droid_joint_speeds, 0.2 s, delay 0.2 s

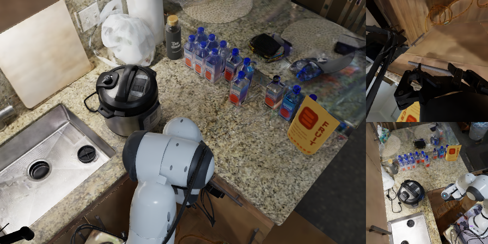R joints 4 25 -4 -141 -87 146 116, 442 -88 66, 17 -60 -78, 56 71 -43, 87. Camera -153 -152 1422, 53 18 -83, 31 -95 -1

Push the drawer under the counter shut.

[0.00, 0.00, 0.00, 0.00, 0.00, 0.00, 0.00, 0.00]
